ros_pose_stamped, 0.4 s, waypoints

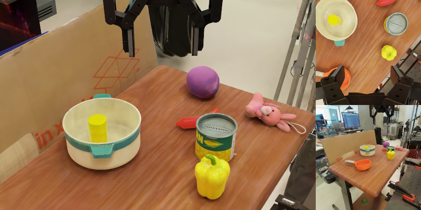R 518 -34 235, -1 0 -100, -79 -61 1, 68. Camera 221 381 494, 49 -67 -56, -81 -59 0
pose: {position: {x: 0.5177, y: -0.0341, z: 0.2355}, orientation: {x: 0.897, y: -0.443, z: -0.006, w: 0.004}}
gripper: {position: 0.0681}

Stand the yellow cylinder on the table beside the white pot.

pose: {position: {x: 0.6397, y: -0.0489, z: 0.1438}, orientation: {x: 0.865, y: -0.502, z: -0.003, w: 0.002}}
gripper: {position: 0.0519}
